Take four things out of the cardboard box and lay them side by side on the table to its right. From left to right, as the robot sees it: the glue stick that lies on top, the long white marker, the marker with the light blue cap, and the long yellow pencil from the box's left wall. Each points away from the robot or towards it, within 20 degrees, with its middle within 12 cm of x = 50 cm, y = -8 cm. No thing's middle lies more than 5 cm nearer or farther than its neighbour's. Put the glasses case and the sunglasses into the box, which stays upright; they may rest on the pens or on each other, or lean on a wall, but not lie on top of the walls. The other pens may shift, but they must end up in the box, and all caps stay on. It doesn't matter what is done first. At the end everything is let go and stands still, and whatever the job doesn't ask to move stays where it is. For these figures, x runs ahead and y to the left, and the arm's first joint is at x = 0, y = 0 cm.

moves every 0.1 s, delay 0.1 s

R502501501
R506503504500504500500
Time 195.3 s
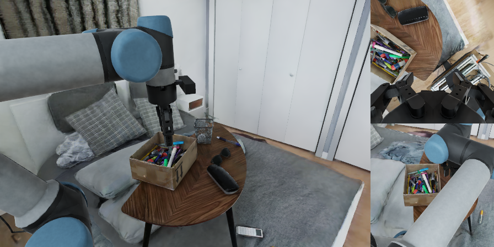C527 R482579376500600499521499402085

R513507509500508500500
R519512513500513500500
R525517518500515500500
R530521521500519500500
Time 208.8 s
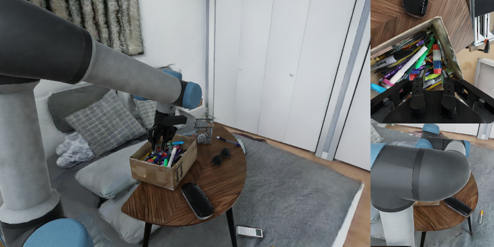C527 R462628426468594486431467435035

R492511497499497503500
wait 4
R499503500
R498506500
R497509499
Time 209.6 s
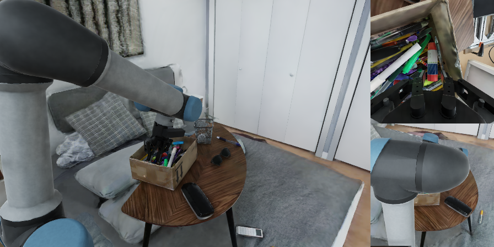C527 R460631425466593485434465434035

R497509499
R497510499
R496511499
R496510499
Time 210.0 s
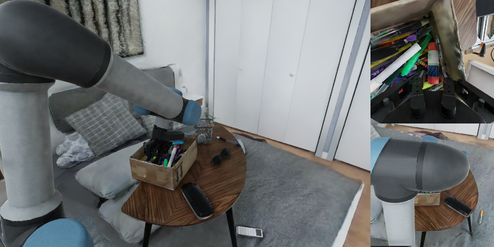C527 R459635425466593485434465434035

R496508498
R498505499
R498504499
R498502500
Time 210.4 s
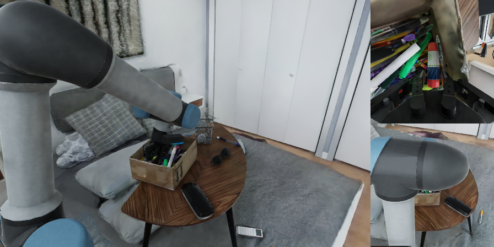C527 R458637424466593485434465434035

R498502500
R499500500500501501465
R500500500500501501465
R500499500500500501466
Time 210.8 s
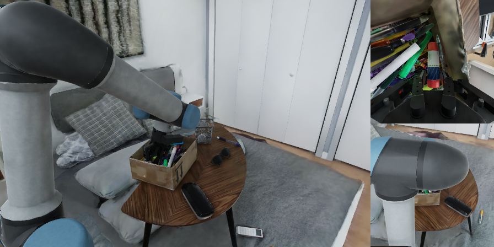C527 R458637424465593485434464434024

R501498500500500500476
R501496501500500500476
R501495502500500500476
R501490504
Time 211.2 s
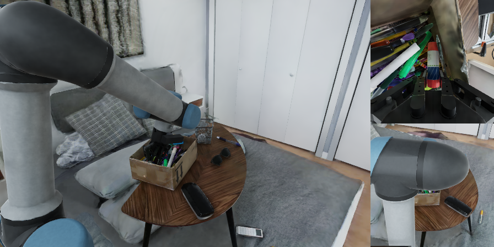C527 R458636424465592485434464434024

R501487505
R500484506
R499484506
R499484507
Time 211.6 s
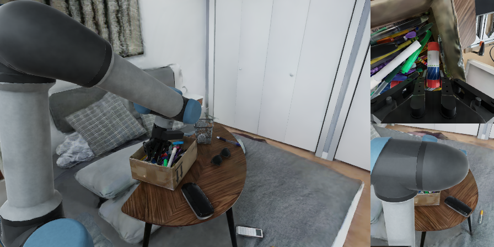C527 R458632426465592484434464434024

R499484507
R499484507
R499484506
R499489504
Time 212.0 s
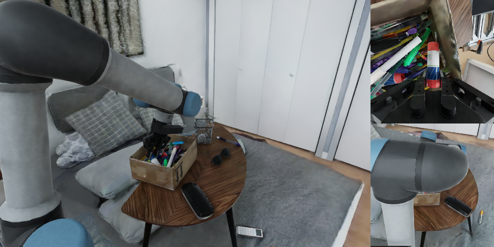C527 R458627428465592484434464434024

R500494502
R500497501
R500497501
R500497501
R500498501
hold
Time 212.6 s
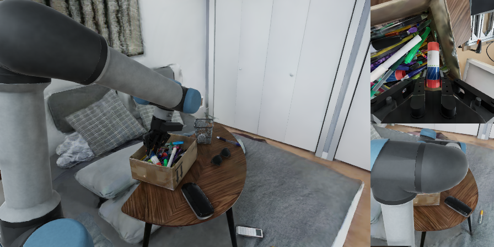C527 R458626429465592485434464434024

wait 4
R501498500
R507492500503497499490
R514484499506493499490
R523476497509488499490
R529470495510485499490
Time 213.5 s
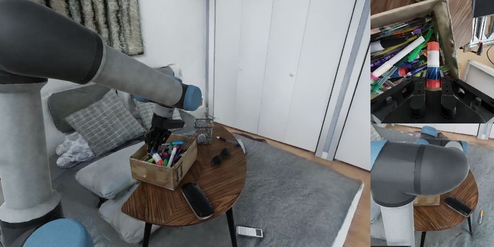C527 R461621429467594488439469427024

R533465493511483497490
R536462490512482496490
R536460488513480496490
R536458485512479495490
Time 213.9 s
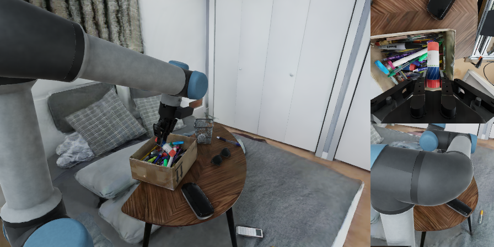C527 R473607426472596495457483411024

R534459484511480495490
R531461483510482494490
R527466484508483495490
R522471485507485495490
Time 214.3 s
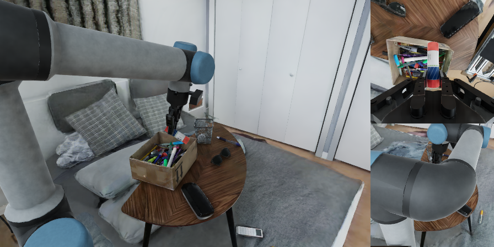C527 R484593420479598503479498402024

R517478488504489496490
R511487491503494497490
R506494496501497498490
R503499497
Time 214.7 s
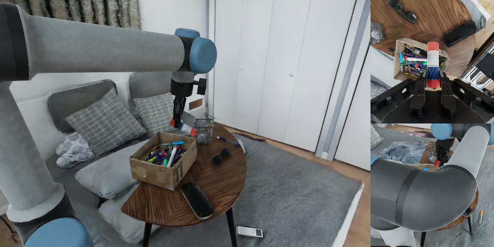C527 R488587417483598505490503401024

R502501499
R501501499
R501502499
R501502499
R501501499
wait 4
R502503500
R507510503501497499490
R513521506503492497490
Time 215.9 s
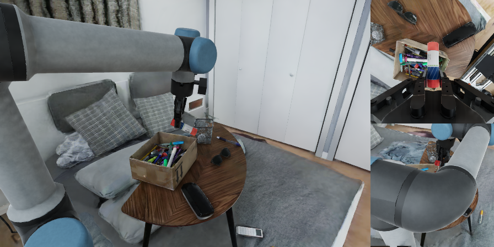C527 R489588417483598505491504400024

R519531508505487495490
R522540509506483493490
R525546509507480492490
R526552508507477490490
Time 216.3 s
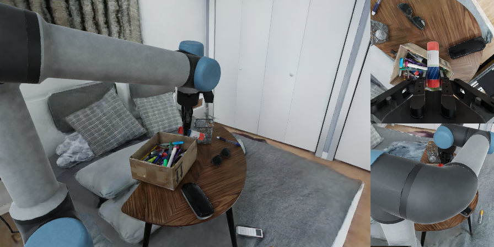C527 R497600421490599510511511401024

R526554505507476489490
R524555502506474488490
R522554499505474487490
R518551497504474486490
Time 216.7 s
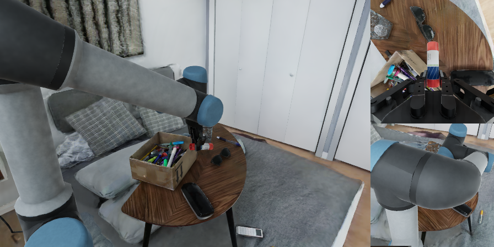C527 R506620422501599517544514411024

R514547495504475486490
R510542492503477487490
R508536491502479488490
R505530491501482489490
